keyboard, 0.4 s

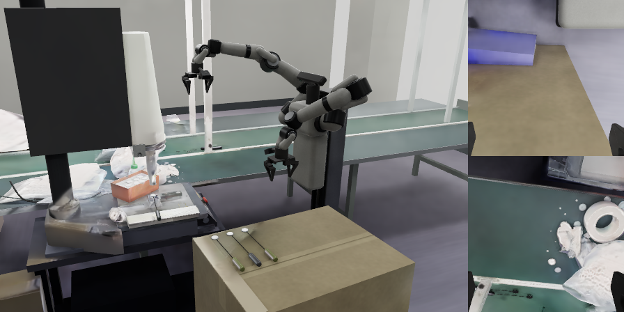R -171 382 1938, 0 100 0, -88 0 -47, 89. L 200 691 1632, 0 100 1, 89 -1 45, 89. Base. Camera 867, 0 34 94, 100 0 0

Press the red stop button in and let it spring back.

B 19 -4 -0.6
